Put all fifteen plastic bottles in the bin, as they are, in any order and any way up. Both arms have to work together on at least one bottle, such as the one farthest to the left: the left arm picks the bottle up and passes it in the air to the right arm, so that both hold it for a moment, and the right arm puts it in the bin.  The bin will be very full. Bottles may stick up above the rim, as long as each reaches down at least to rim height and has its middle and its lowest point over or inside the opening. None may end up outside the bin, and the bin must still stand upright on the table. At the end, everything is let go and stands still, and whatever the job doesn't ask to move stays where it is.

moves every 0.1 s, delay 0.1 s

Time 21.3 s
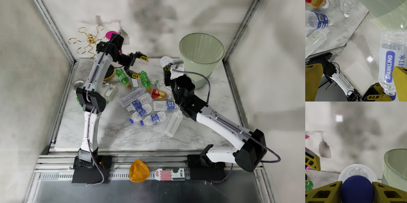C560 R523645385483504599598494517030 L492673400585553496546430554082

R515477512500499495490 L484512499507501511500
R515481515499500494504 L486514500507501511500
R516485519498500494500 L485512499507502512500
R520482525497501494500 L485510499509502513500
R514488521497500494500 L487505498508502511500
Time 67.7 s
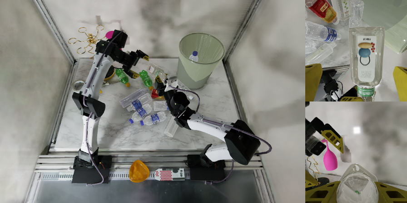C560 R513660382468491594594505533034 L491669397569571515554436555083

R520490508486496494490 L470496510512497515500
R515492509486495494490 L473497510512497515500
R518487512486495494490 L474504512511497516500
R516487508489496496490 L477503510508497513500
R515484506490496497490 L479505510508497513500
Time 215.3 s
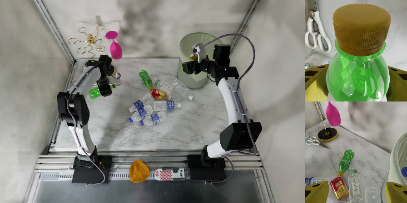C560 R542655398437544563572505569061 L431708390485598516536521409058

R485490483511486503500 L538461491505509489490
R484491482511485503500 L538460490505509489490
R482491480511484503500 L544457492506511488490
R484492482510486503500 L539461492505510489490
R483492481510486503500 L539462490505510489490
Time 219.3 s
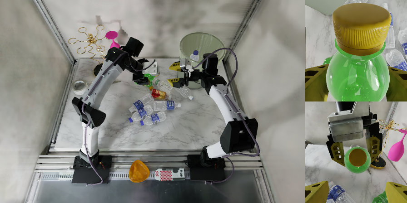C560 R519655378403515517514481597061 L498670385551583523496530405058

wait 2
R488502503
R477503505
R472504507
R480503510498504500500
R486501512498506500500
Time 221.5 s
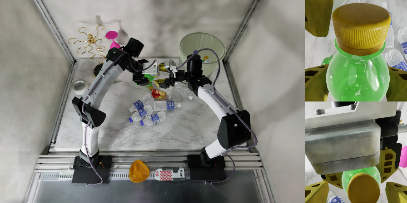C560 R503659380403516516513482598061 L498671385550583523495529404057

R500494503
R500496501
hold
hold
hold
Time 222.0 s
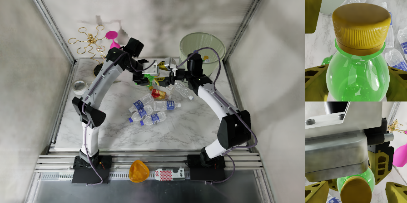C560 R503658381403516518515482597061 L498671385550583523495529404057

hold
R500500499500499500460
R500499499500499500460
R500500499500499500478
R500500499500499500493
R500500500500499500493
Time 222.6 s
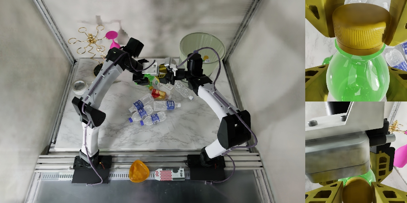C560 R503657381403516518515482597029 L498671385550583523496529404057

R500500500500500500493
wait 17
L500499499500500500525
L500499499500501500525
L500500499500500500517
hold
hold
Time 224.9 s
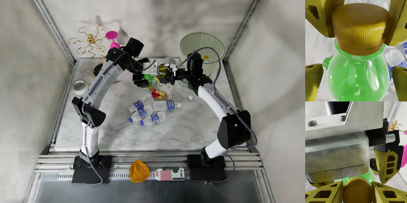C560 R503657381403516518515482597029 L498671385550583523495529404081

hold
L493496494497501502500
L486491487495501503500
R507504501497504497490 L479479487497498501500
R514508502493508494490 L475477490497496500500
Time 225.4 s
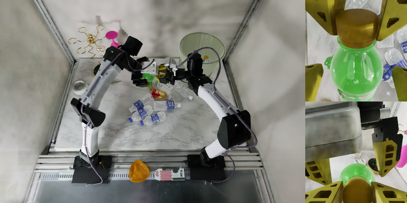C560 R503657381403516518515482597029 L497666384551583524495531405081

R516509503492509493504 L477483493497495500500
R524502504492514491500 L472478496499489497500
R534494506493519489500 L467481498499484495500
R531490503496517491490 L472486498498485495500
R533484505497519491490 L470487503501482494500
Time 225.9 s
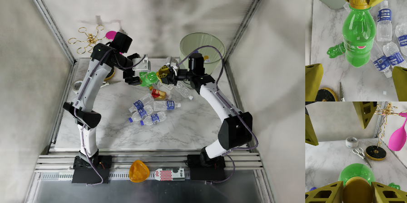C560 R508660383407527527525491596029 L486658381550582529505530405081

R534482507495521490504 L471493505501480493500
R538477514494525489500 L465501505499477494500
R540471515494528490500 L462498507501475493500
R532480508495522492490 L474496510503481494500
R531481508494522494490 L476498510503481494500
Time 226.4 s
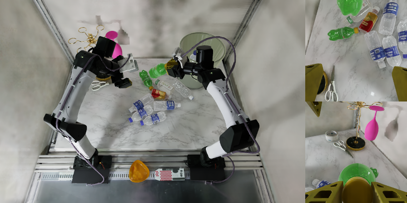C560 R518649389421537549549489587029 L471657377547579539530528409081

R533480511494524494504 L475501510503480494500
R529480511495521495500 L477504510501482495500
R530478515496523496500 L474501508502481495500
R532485519493524496490 L473500508503480494500
R529492519493522497490 L475503507502482495500
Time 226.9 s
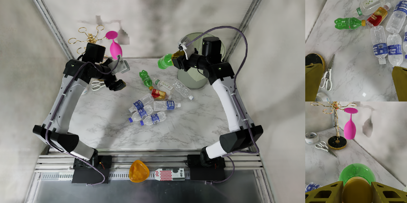C560 R525638392434540564564486575029 L463659376543577547546526415081

R531490520494523497504 L473502507503481495500
R534488521494524498500 L472502508503480495500
R532487520496522498500 L474503508503482495500
R535487521497523499490 L473503507503481495500
R538490522496523500490 L472503507503481495500
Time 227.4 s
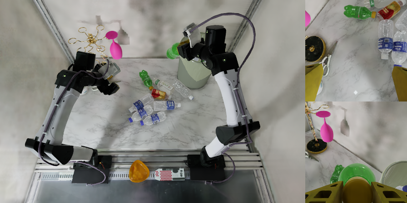C560 R533628400451541576579486559029 L452661373537575555563524426081

R535491521497521500504 L474504507503482495500
R539495524497522501500 L472503507503481495500
R541499526496522502500 L472504506504481495500
R540500525496520502490 L473504506503482496500
R541509527495519503490 L473503506503482496500
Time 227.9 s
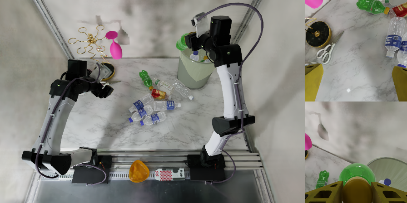C560 R543622408468540586590487540029 L442664370529573562577521439081

R541518526493518503504 L472503507504482495500
R539521526492517504500 L472504506504482495500
R536527527491516505500 L472504505504482496500
R533534524490514505490 L473502506504482496500
R531539522488513506490 L472503506504482496500
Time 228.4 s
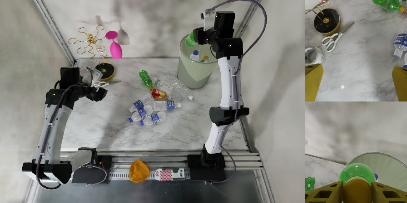C560 R556626419481544588597493525029 L433667368521571567587518454081

R529542522488511506504 L471504506504481496500
R527547522487511505500 L471504505504482496500
R525549520486510505500 L471504505504482496500
R519538514489507504490 L478501507504485497500
R518540514489507503490 L478501507504486497500
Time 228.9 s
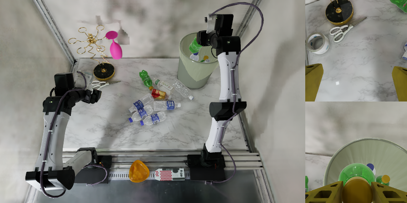C560 R564640427487555583599501514029 L424671366511570571595514472081

R519539514489507503504 L477501506504485496500
R520542515489507503500 L472503504504483496500
R518537513490506502500 L477501505504486497500
R516542511489506501490 L478501505504486497500
R512543510489505501490 L476502505504485497500
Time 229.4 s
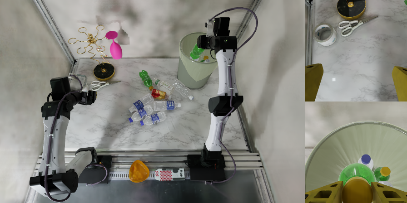C560 R569654432490564576600505509029 L417673364503568573598511485081

R512546511489505500504 L472503504504483497500
R512542510490505500500 L476501504504486498500
R512547511489505498500 L476501505505486498500
R512551511488505497490 L475501504505485497500
R512555512488505496490 L471503503505483497500
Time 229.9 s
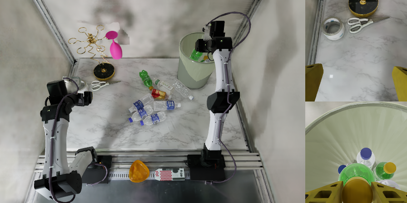C560 R569668437491572569600506507029 L410676362495567574600507501081

R511545509490505496504 L475500504505485498500
R509541507491505495500 L476500504505486498500
R507538506492504495490 L477499505505487498500
R506540506492504495490 L477500504504487498500
R504538506493503495504 L479499504504488498500
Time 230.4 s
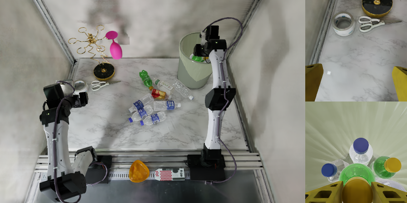C560 R572682440496578562600503503029 L403678361487566574599503515081

R502534505494502495500 L482499505504489499500
R502527505495502496500 L485498505504491500500
R502527505495502496490 L486497505503492500500
R503526505496502497490 L486497505503492500500
R503521503496501497504 L485497505503492500500
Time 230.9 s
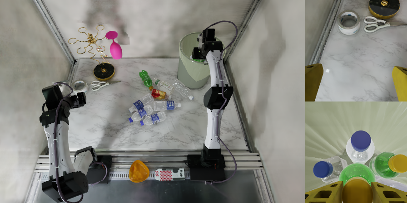C560 R571688441498581558600500502029 L401679360484566573598501520081

R502518503497501497500 L486498505503493500500
R502520503496501497490 L486499505503493500500
R502521503496501497490 L486499504503493500500
R502520502496501497504 L487498505503493500500
R503515500497501497500 L489496505503494501500
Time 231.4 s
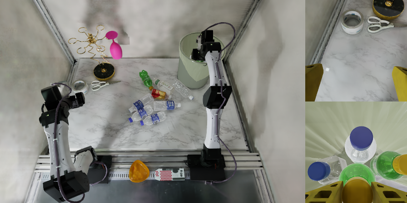C560 R571693442499583556600500502029 L399680360481566573597500525081

R503512500498501498490 L490496506503495501500
R503512500498501498490 L491497506503495501500
R503511500498501498504 L491497506503495501500
R502508501499501498500 L491497505503496501500
R502507501499501498490 L492497505502496501500
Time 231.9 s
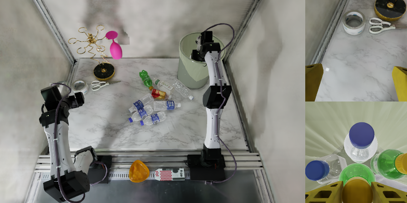C560 R571694442499583555600500502029 L398679360480565573596500526081

R502506501 L494498504
R502505501499501498504 L496500503
R501504501 L498501502
R501504501499500499490 L500502501
R500504501
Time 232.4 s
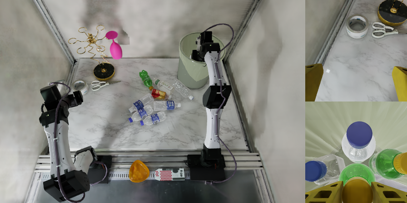C560 R572695442501584555600498501029 L396679361477564574596501529081

R500502500500500500504
R500498500
R500496500501500500490
R500496499
R500496499501500500504
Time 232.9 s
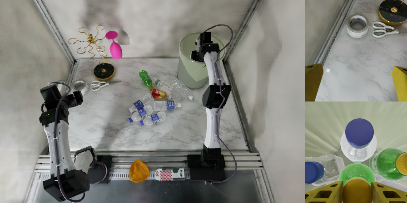C560 R572697442501584554600498501029 L396679361477564573595501530081

R500496499
R500496499501500500490
R500494499501500500514
R500492500501500500514
R500491500501500500511
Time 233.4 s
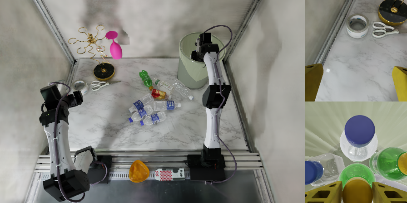C560 R572698442501585553600498501036 L396679361477564573595501530081

R500491500
R500498497
R500506495
R500497491498500500500
R500486488
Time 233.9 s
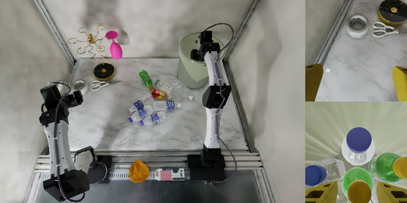C560 R572694443501583556600498501041 L396679361477564573595501530081

R504464492506500501500
R508440497514501502500
R508420491519501502500
R507409483520502502500
R505430487516501502500
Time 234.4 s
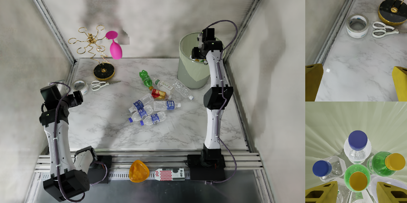C560 R572683439501580561600498501041 L396679361477564573595501530081

R503442478513502502500
R500456468508502502500
R499465463505503502500
R500460469508503502500
R498466475508503502500
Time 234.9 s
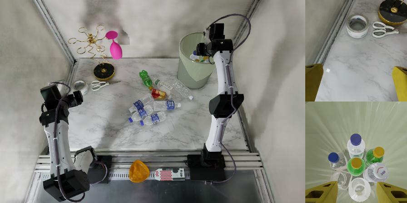C560 R572662425502573568600499499041 L396679361477564573595501530081

R497477482506502502500
R497485488505502502500
R499490495504502502500
R500489495504502502500
R499487495505502502500
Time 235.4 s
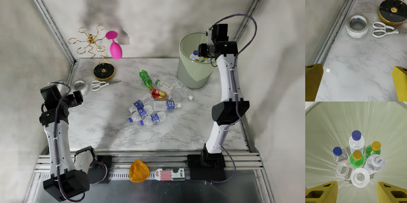C560 R571658419502572569600499498041 L396679361477564573595501530081

R499486493505502501500
R499485492505501501500
R499484493506501501500
R499486493505501502500
R499488495505501502500
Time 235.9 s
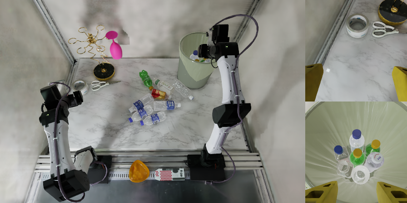C560 R571656416502572570600499498041 L396679361477564573595501530081

R499489498505501502500
R499491500504501501500
R499491501504501501500
R500491502504501501500
R500491502504501502500
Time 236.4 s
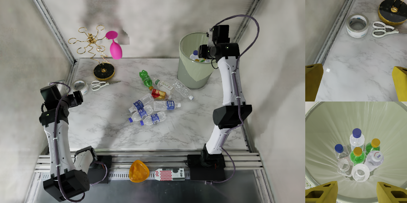C560 R571655414502572570600499498041 L396679361477564573595501530081

R500491502504501501500
R500491502504501501500
R501493501504501501500
R501496501
hold
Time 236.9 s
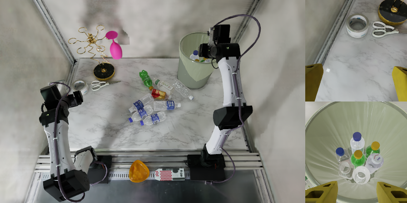C560 R571653414502569572600501497041 L396679361477564573595501530081

R500502502
R500503501
R500504501
R500504500
R500504500
R500503500
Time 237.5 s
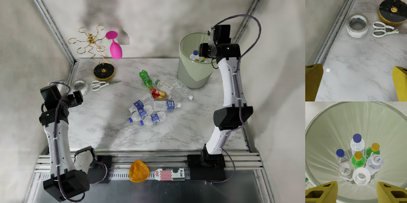C560 R571653415502568573600501497041 L396679361477564573595501530081

hold
hold
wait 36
R493501495498495497512
R486503490496490495512
R475505481494483492507
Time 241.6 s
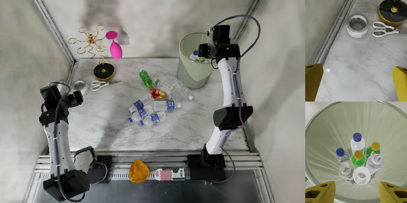C560 R570653415501569573600500498050 L396679361477564573595501530081

R467507473493478489500
R474506474493482491500
R472507469493480491500
R471509468492479491500
R475511471492481492500
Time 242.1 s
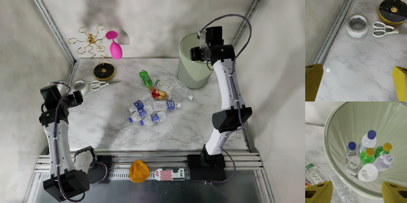C560 R558654409494571570598489519053 L396679361477564573595501530081

R470515470491479492500
R469518469491478492500
R474517472491481493500
R472519471491480493500
R471520470491478492500
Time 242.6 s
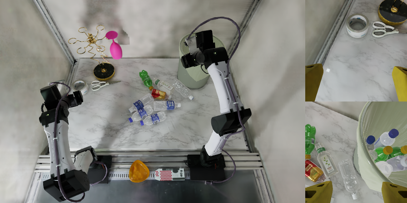C560 R547657403487575565591483538053 L396679361477564573595501530081

R476519472491481493500
R473521471491480493500
R472523470491479493500
R477522473491481494500
R474522471491479493500
